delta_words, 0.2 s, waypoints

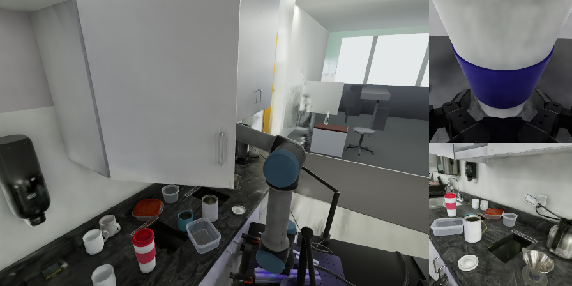R -299 320 1032, -73 53 43, 51 1 86, 85. Camera 866, 0 35 94, 100 0 0

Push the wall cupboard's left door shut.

R right 31 up 3 near 18 tipaway 0 open 1
